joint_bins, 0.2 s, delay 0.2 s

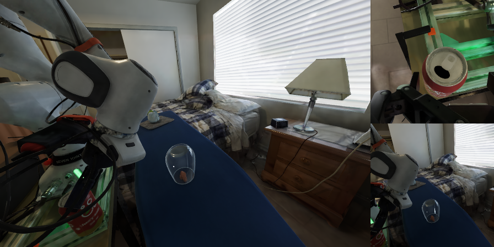R joints -33 -9 -19 -158 -29 114 -18, 75 -240 40, -62 15 -77, 21 98 2, 87. Camera 240 -562 289, 38 84 -38, 89 -45 -11

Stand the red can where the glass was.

127 130 127 127 127 131 129 255
